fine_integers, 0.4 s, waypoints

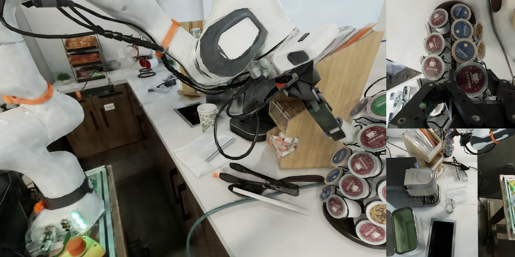R 592 -363 541, 46 -43 -78, 69 72 0, 49. Camera 199 -551 762, 34 80 -49, 90 -43 -10
59213,-36341,54117,9322,23094,-3242,4895

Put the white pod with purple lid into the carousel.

59080,-36255,54274,9315,23106,-3267,880
